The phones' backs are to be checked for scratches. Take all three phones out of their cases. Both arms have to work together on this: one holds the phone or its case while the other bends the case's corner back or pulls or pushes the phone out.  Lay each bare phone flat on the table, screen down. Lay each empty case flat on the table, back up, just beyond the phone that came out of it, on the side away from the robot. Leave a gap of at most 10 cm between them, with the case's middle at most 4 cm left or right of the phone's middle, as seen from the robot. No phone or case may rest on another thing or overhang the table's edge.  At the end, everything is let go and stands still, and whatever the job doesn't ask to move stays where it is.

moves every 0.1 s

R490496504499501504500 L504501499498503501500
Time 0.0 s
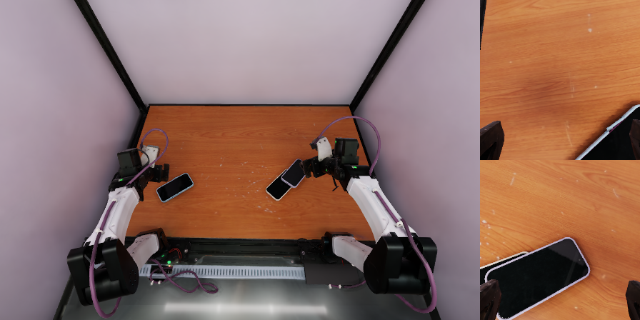C559 R566680360477573564592496538090 L412686357495573569598515491089

R481493508498501508500 L508503499496505501500
R468491514497502513500 L511504498494508502500
R460487520497503516500 L514503499493511502500
R463481522500503515500 L513498501495511503500
R461479525501504516500 L513495503496512503500
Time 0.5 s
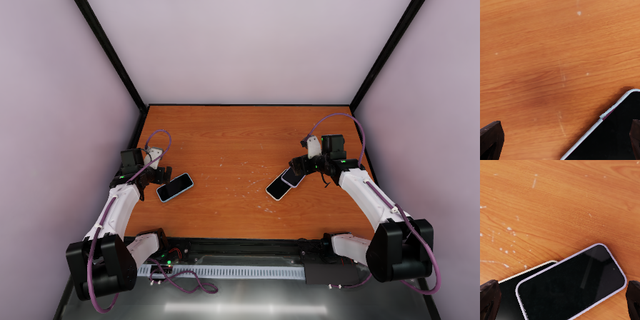C559 R555682362469576557592509538090 L414689355499578562597515483089

R460478528502505518500 L514496502496513502500
R463478527502504516500 L513497502496512502500
R460479528502504518500 L515498502495513501500
R458478528503505519500 L517497501495514501500
R460478526503504517500 L516496502496513500500
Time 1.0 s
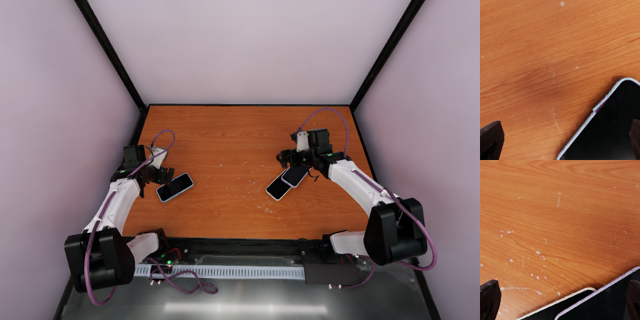C559 R542683368460573555591525533090 L417690355502583556594517472089

R457478527503504519500 L517497501495513500500
R456476530502504520500 L518498501494514500500
R463476527503504518500 L517497501496513500500
R462476526503503519500 L518498501495514500500
R461476525502503521500 L518499499494514500500
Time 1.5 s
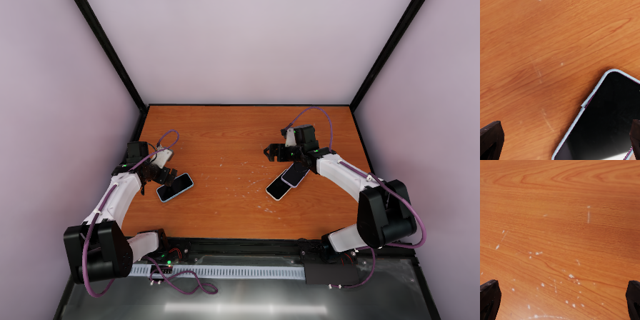C559 R530683373451568554587541528090 L420692354506587549590516460089

R457476527502504523500 L520499500493516500500
R455476527501503525500 L521500499492517500500
R457475525501503526500 L521501498492517501500
R460473524501503526500 L521501497492517501500
R463471524502504526500 L521502497491517500500
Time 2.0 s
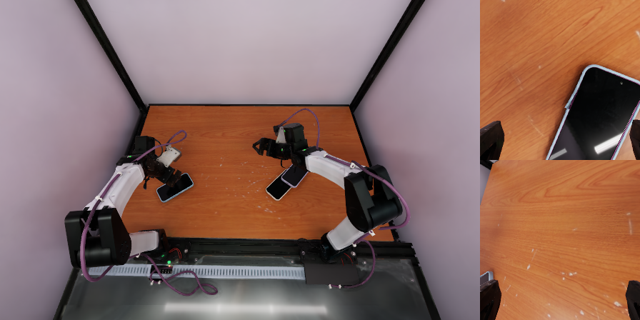C559 R518684379439560552577561520090 L425693354511592538582514444089

R464471522502503526500 L520502497491517500500
R466471521502503527500 L520502497491517500500
R468472520501503527500 L520502496491517500500
R470472518501503527500 L520503495491517500500
R472473515501502527500 L519503495490517500500
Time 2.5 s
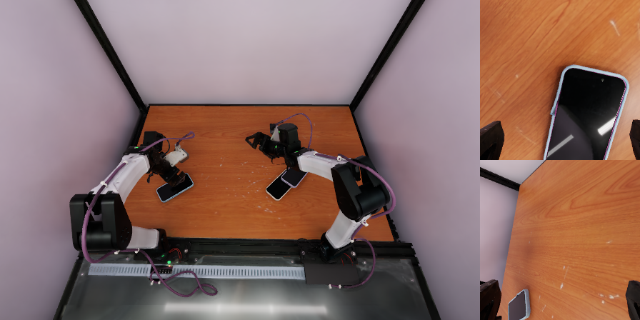C559 R509683384429546554560579512090 L429696353513596526571509430089

R474474513501502526500 L519504494490517500500
R476477511500502526500 L518505494490517500500
R478480509499502525500 L516506494491515500500
R480483506499501524500 L513506494491514500500
R485484504500500519500 L510503495494511499500
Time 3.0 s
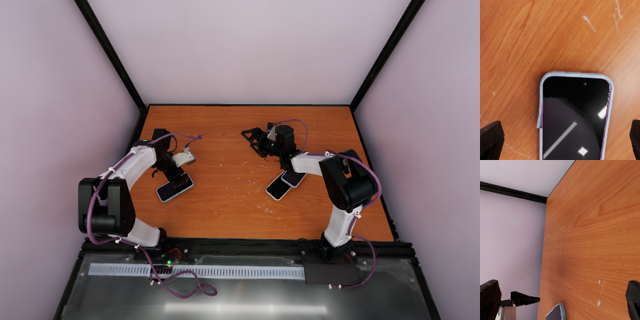C559 R503681388422530556539592505090 L433699353514598513559502420089

R487484503500500519500 L508503496496508499500
R487483503500501520500 L507503497498505499500
R488485502501501517500 L507503497498504498500
R488487501500500517500 L507505497498503498500
R488486501501500516500 L506507497498503498500
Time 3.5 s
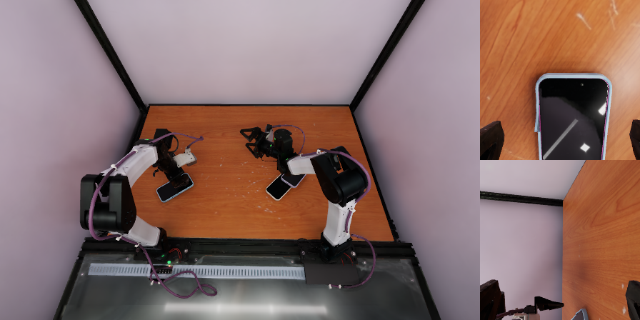C559 R500680389420518557523597500090 L433700353514598511557501418089

R491485501502500513500 L506506497498503498500
R493486500503500510500 L506506496498503498500
R495487499503500507500 L506505495498503498500
R496488499503500505500 L506505495498503498500
R496491499503500503500 L506504494498503498500
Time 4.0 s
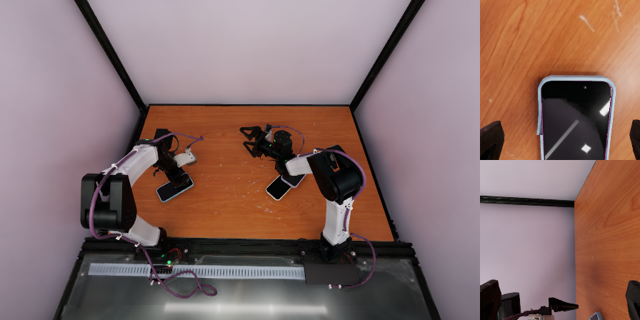C559 R498678389419512557514599500090 L434701353514598512557502418089

R496493499503500502500 L506504494498503498500
R497494499502499502500 L506504494498502498500
R499497500 L505502496498502498500
L504501498
L502500499
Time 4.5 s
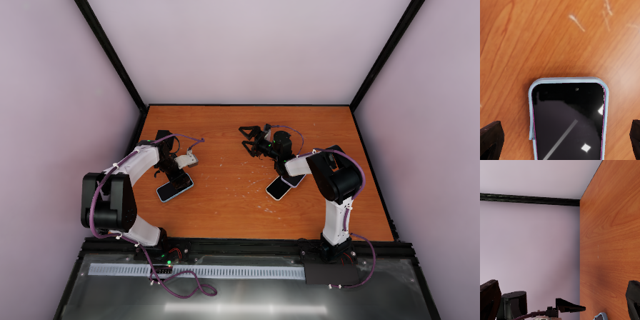C559 R497677389418509557512599502090 L435702352515598510555500416089

hold
hold
hold
hold
hold
hold
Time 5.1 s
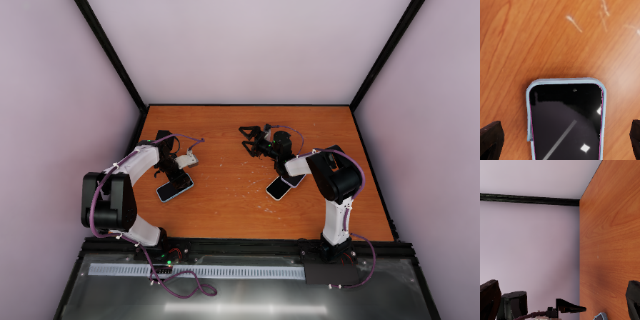C559 R497677389418509557512599502090 L435702351516598509554499416089

hold
L500498501
L500498502
L500498502
L500498502
L500498502
L500498503
L500498502
L500499502
hold
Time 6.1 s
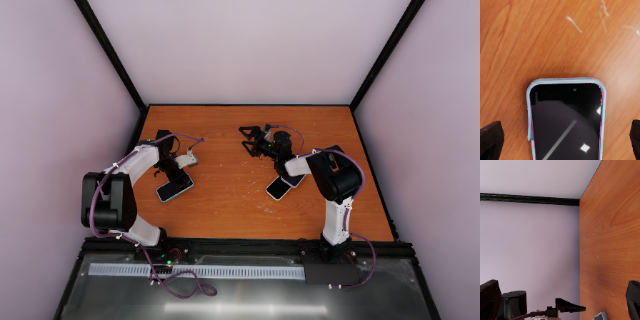C559 R497677389418509557512599502090 L435702352516598509554499416089

hold
L500508501501499500500
L501515502
L501517502
L500521499
L500522497
L499520497
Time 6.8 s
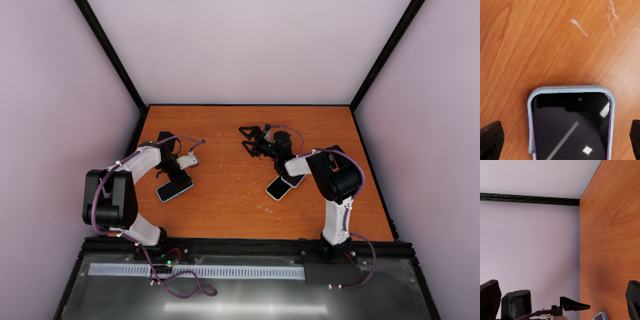C559 R497677389418509557512599502090 L435705353516598510554500416089

L499519498
L499516498
L499516497
L499516495
L499517493
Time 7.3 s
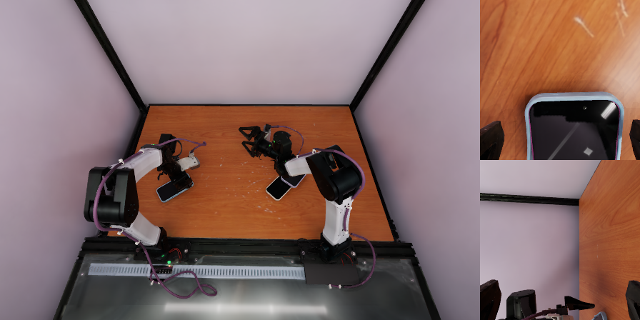C559 R497677389418509557513599502090 L435709353516598511554501416089

L499514494
L499511495
L499509496
L499509495
L499509494
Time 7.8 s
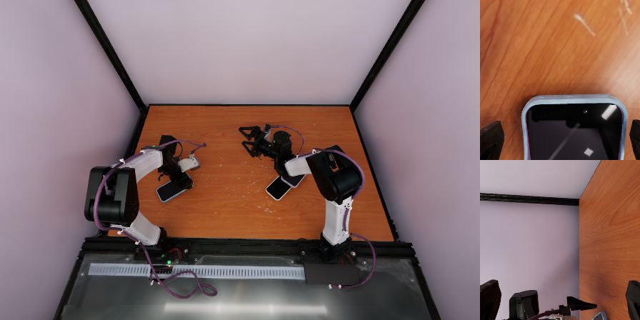C559 R497677389418509557513599502090 L435710353516598511554501416089

L499508495
L499505497
hold
hold
hold
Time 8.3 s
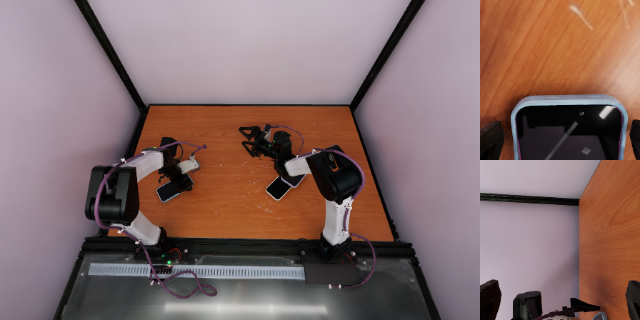C559 R497677389418509557513599502090 L435712352516598510555500416089

hold
L499499499500499500460
L499499499500499500460
L499499500500499500460
L499499500500499500460
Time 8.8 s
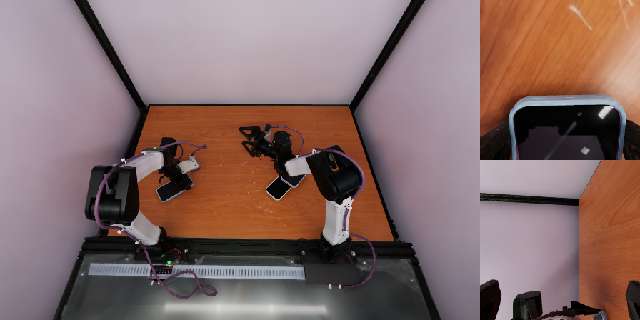C559 R497677389418509557513599502090 L435712352516598510555499416075

L499499500500499500460
L499499500500499500460
R500497500500501503500 L500488501
R500495500499501506500 L501477501
R500497500498502509500 L506464505499497495490
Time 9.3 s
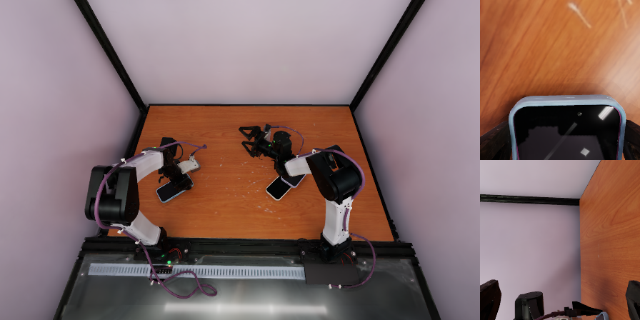C559 R497677389418509557511599500090 L435711351516598508556498417075

R501499501498502511500 L511451511498495490490
R501500500499502509500 L519445518498492484490
R501499499500501507500 L525446519496489479490
R502496498502501504500 L530454517492487476490
R502495498502501503500 L532461516489486475490
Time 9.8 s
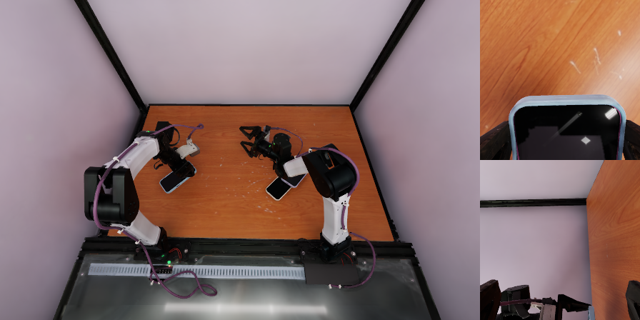C559 R497677390418504557503600498090 L442695359531595509563487424075

R502498498 L536468517487486474490
R502500498 L539469519488486473490
R502501498 L542469522489486472490
R502503498 L544469524490485471490
R502505498 L546470526490485471490
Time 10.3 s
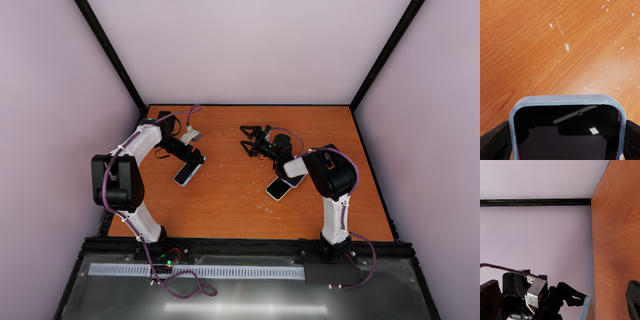C559 R497676389418501557501600500090 L453688366553585505570460441075

R501504499 L549471527491486471490
R501502500 L551471529492487470490
L551470532494487470490
L547471532495486469490
L545471531495486469490
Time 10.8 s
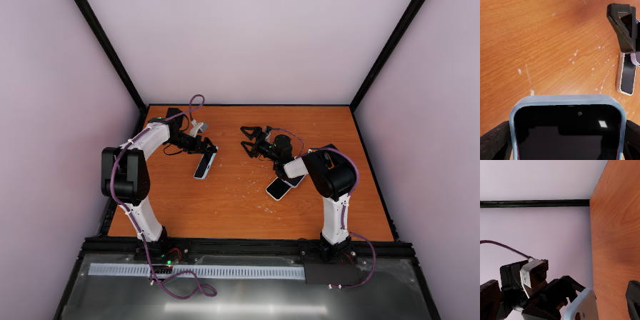C559 R498677389418502558501600499090 L467685375572569509566436461075

L541473528496486468490
L538477523494487468490
L534478519494488469490
L532474520496489469490
L529471519498489468490
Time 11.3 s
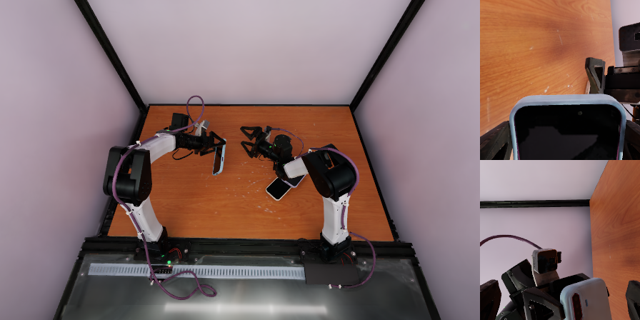C559 R498677389418502558501600499090 L476686381585549520552416485075

L527469518500489468490
R496500497 L525467517501490469490
R492500495500498500500 L523465516503491471490
R491500494 L519465514505494476490
R491500494 L516466511505495478490
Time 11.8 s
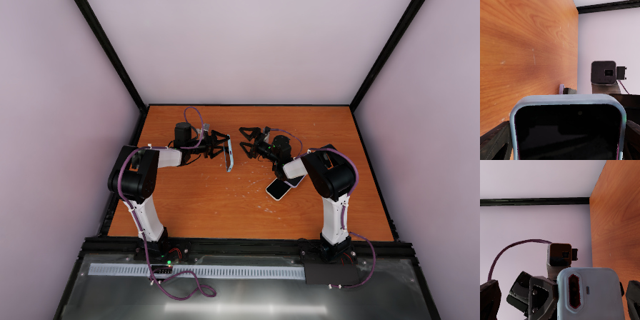C559 R496677388418502557501600499090 L482685385591527532528404502075

R492500494500498500500 L513467511506494479490
R493499495 L512470510506493481490
R493499495500498500500 L511474509505492482490
R493499495 L511474509505490482490
R494499496 L508473509507492485490
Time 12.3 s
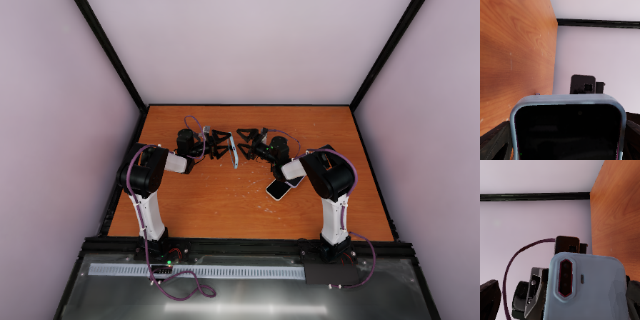C559 R494677386417502555502600499090 L486683386591512540509401510075

R496499497 L505474508509494489490
R498499499 L502474508510496493490
L501475507511497495490
L502479505510498497490
L502480504510499497490
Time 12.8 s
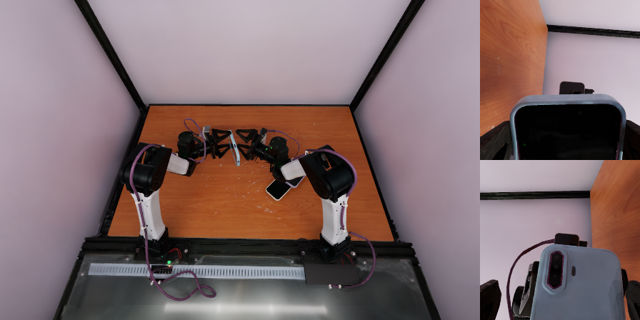C559 R493677386416502555502600499090 L486681387590507543503400509075

L502482503509499498490
L502485503508500498490
L502488502506500499490
L501491502504500499490
L501494502
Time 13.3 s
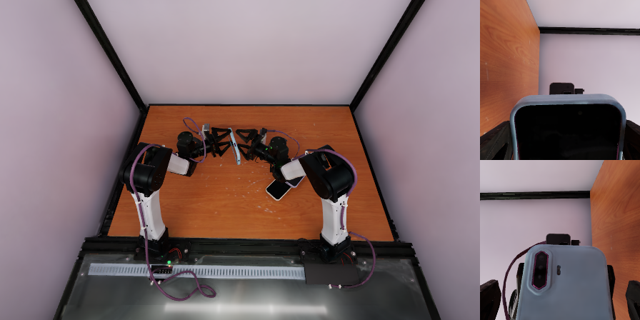C559 R493677386416502555502600499090 L487678387590503544501400503075

L501496502
L501497502
L500498501
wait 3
R498499498500499500500
R496498497
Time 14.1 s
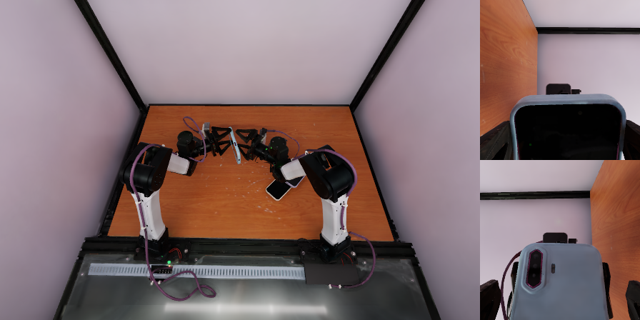C559 R493677385416502555502600499090 L487677388590502544501400502075

R493498494500497500500
R491498493500497500500
R491498492500497500500
R491497493501497500500
R493497494
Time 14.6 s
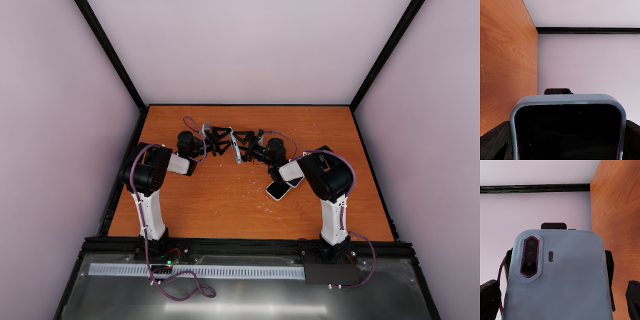C559 R490677383415502552502600499090 L487677388590502544501400502075

R493497496500497500500
R493497497499496500500
R492497497499496500500
R493496498500496501500
R494494499501497501500
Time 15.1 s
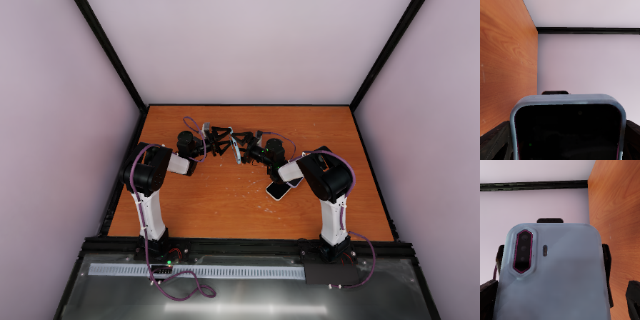C559 R488678382414504551503600497090 L487677388590502544501400502075

R494493499501497501500
R495493500501497501500
R495493500501497501500
R495493500501497501500
R496494500
R497495500
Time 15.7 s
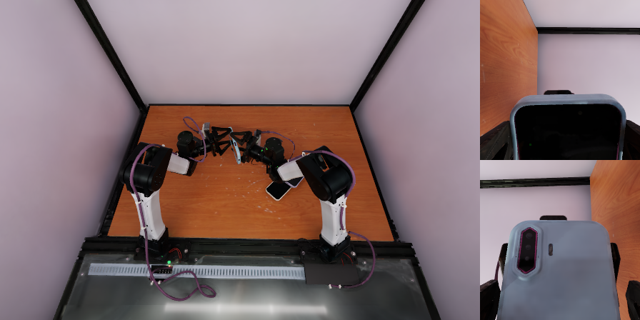C559 R487677382413503549502600498090 L487677388590502544501400502074

R499498500
hold
hold
hold
hold
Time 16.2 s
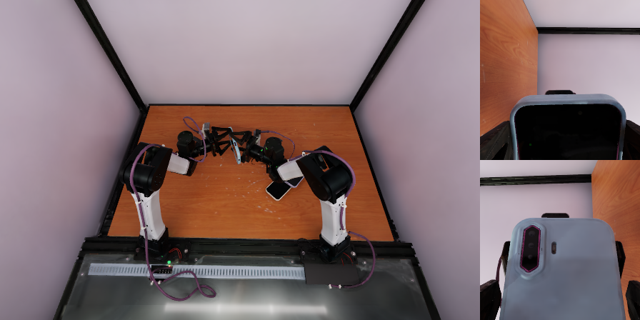C559 R487677382413503548502600498090 L487677388590502544501400502074

R500500501500501500460
R500500501500501500460
R500500501500501500460
R500500501500500500460
R500500500500500500460
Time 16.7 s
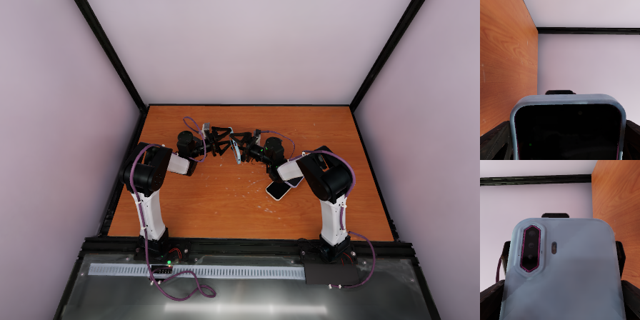C559 R487677382413503548502600498075 L487677388590502544501400502074

L500500500500500500516
L500500500500500500516
L500500500500500500515
R500497500
R500495500
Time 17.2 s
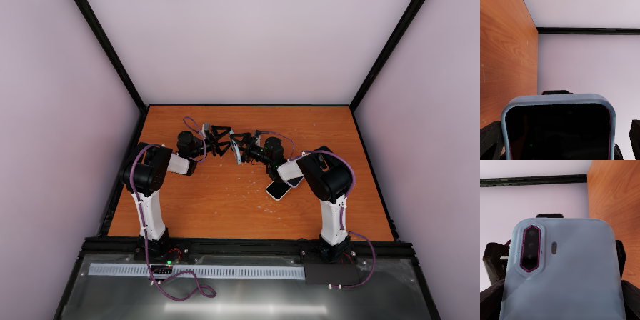C559 R487678382413505549503600496075 L487677388590502544501400502088

R500495500
R500495500
R501495501 L494500497
R503495501 L487500494
R500502502506497498490 L479500491496499502500
R497510502510494495490 L472500487491499503500
R490514498515491491490 L467502485484498505500
R485518493518488488490 L465505482479497507500
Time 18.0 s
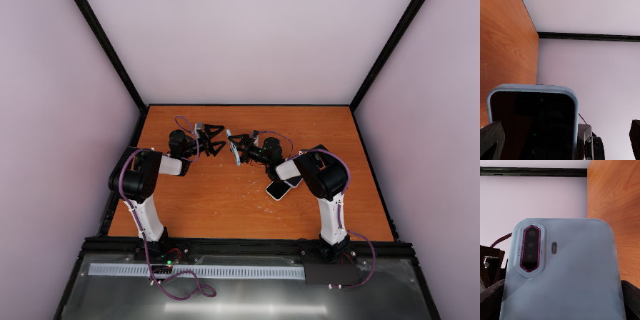C559 R485681381410505544507600502075 L479672386588505548502400507088

R481513487522486486490 L467514477474497508500
R480508486524485485490 L469523473470498509500
R477510483524484484490 L470530471468498509500
R475514480522483483490 L470534468466498509500
R476519479521484482490 L471534466465498509500
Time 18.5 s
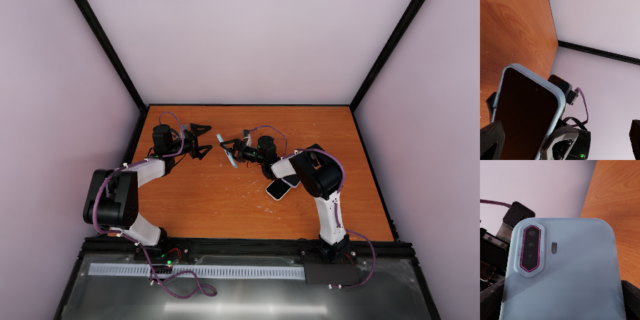C559 R477682377405508531518593531075 L466670380582524551508405531088

R477521479521484482490 L472531464466498508500
R478522479521484482490 L474526464467499508500
R479522480521484482490 L474522464468498507500
R479522480520484481490 L475522462468498507500
R480522479520484481490 L474523460468497507500
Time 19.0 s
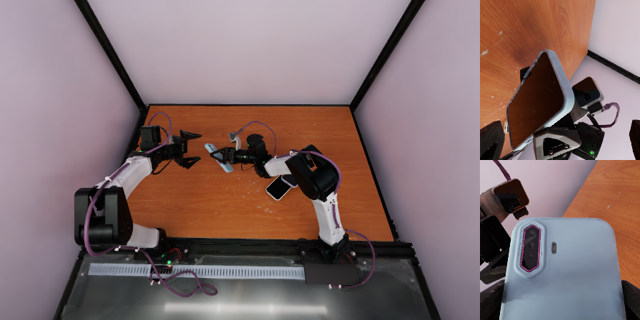C559 R468686371404519518526578557075 L456673371576546545513420559088

R480523478520483481490 L475523459468497507500
R481524477520483481490 L475522458468497507500
R482525478519483481490 L476522457469497507500
R483526478519483481490 L477521456469497507500
R484527478519484480490 L479522456469496507500
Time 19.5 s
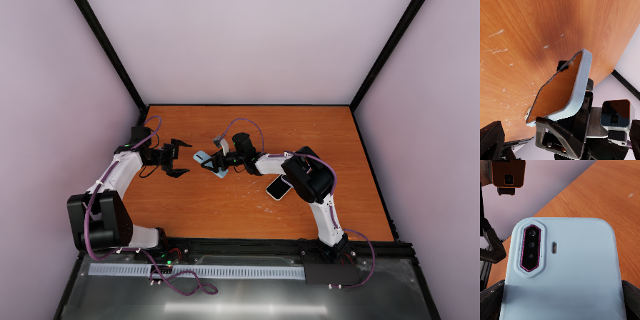C559 R459690364406533507525555580075 L446678360569564534514442580088

R486527479520485480490 L481521457469496507500
R487528480520485480490 L483521459469496506460
R488528481520485480490 L484521460468496506460
R490528483520485480490 L486523463468496506467
R492528484519485479490 L488525465467495505492
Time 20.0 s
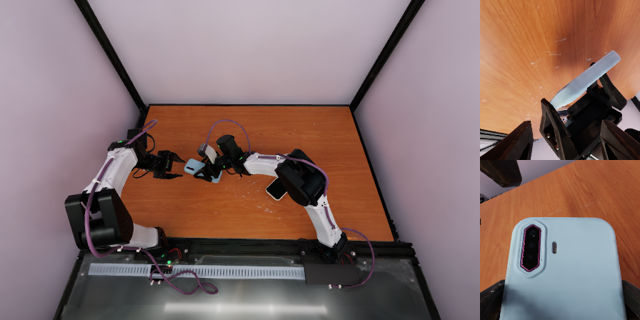C559 R450695357413549501517529594075 L440683351560578519513467593045

R494527485519485479490 L491526467466495505495
R496527486519485479490 L492524469466493505500
R499527487518486481490 L494523472466493505500
R501527487516487482490 L496522473465492506500
R503526489510491486490 L498520475467493505500
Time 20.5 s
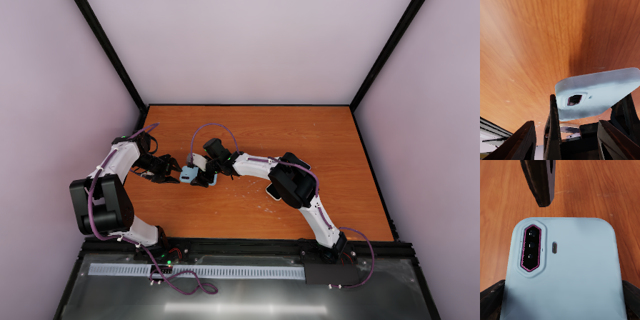C559 R445701353422563501505504600075 L436690347552585501507494600042

R503523490505495489490 L500519476469494505500
R503520492502497492490 L503517476475496502500
R502518494500498494490 L503515478480497501500
R502513495500498496490 L504511479484498499500
R502512496500499497490 L505512480486499499500
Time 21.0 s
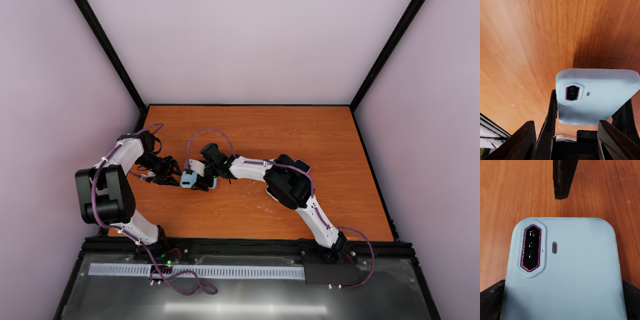C559 R445707351426567501502500600075 L435694345549587493503507600042

R502510496 L506514480487499498500
R501508496 L506514480487500498500
R502511496 L506516479487500498500
R503514496499499497490 L507516480487500498500
R503513496499499497490 L507515480487500498500
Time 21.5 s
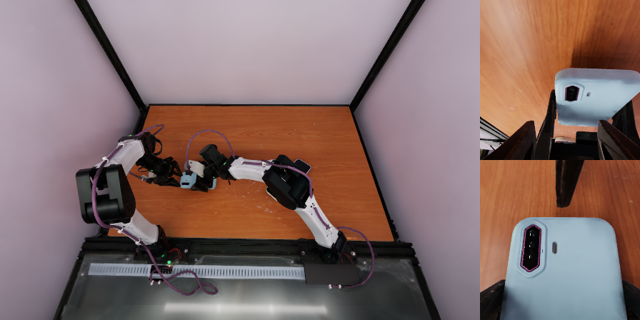C559 R444708351426567502502499600075 L435696345549587493502507600042

R504511496499499497490 L506513480487500498500
R503508496 L506511480487500498500
R503505496 L505510479486500498500
R503505496 L505510479486500498500
R503505496 L506510479486500498500
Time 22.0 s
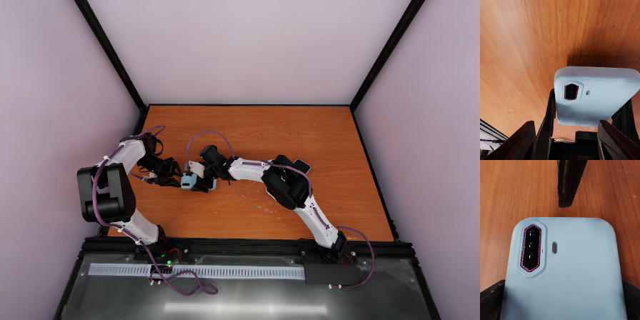C559 R444709351426568502502499600075 L435697345549587491502509600042

R503505497 L505508480487500498500
R503505497 L504503483490500498500
R504505497 L502499489494500499500
R503505497 L501498494
R503505497 L501499497
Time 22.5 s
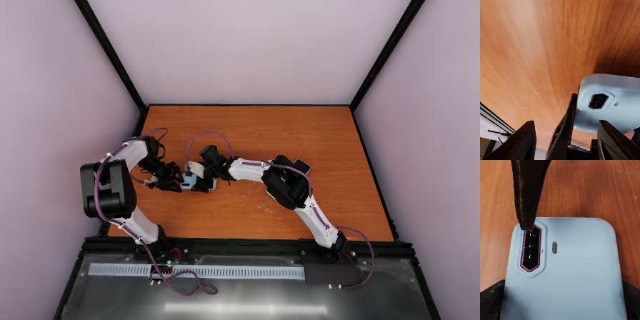C559 R444709351426568502501499600075 L437699340550585483503519598042

R503505498
R503505498
R503504498
R502503498
R501502499
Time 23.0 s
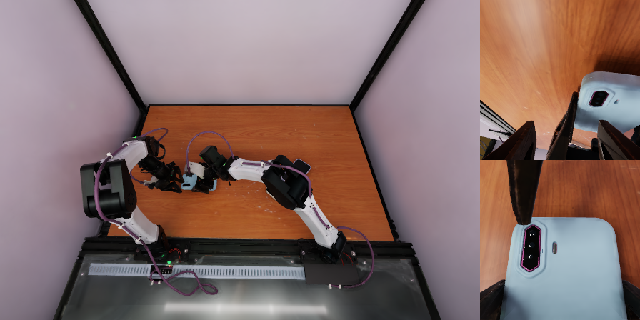C559 R445710350427569501501500600075 L437699340550585482502519598042

R501502499
hold
hold
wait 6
L504506501
L509513499
